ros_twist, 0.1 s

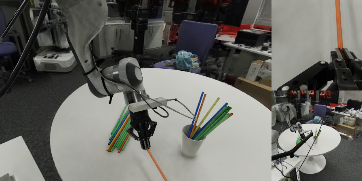R 480 -111 48, -21 -56 -80, -94 35 1, 7. Camera 133 -386 547, 62 61 -50, 71 -70 3

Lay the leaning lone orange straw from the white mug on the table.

twist: {linear: {x: 0.000, y: 0.003, z: -0.033}, angular: {x: 0.00, y: 0.00, z: 0.00}}
gripper: {position: 0.000}
